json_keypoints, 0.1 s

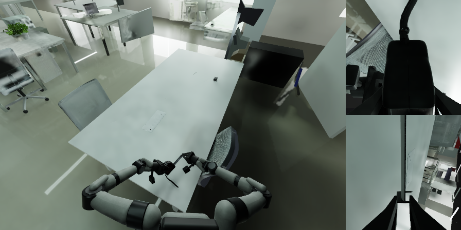R 470 -14 169, 54 72 -44, 16 43 89, 14. L 370 108 176, 28 -72 -64, 65 63 -42, 42. Camera -58 60 1185, 68 2 -74, 4 -100 1
{"right": {"points": [405.8, -99.6, 222.1, 467.6, -20.9, 153.7, 473.3, -6.3, 184.1]}, "left": {"points": [336.5, 193.6, 252.3, 390.3, 127.3, 162.4, 350.0, 88.1, 188.6]}}

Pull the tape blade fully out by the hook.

{"right": {"points": [434.9, -127.2, 229.1, 499.0, -45.8, 167.6, 502.2, -37.3, 185.4]}, "left": {"points": [336.4, 193.6, 252.2, 376.5, 114.0, 171.3, 363.5, 101.3, 179.7]}}
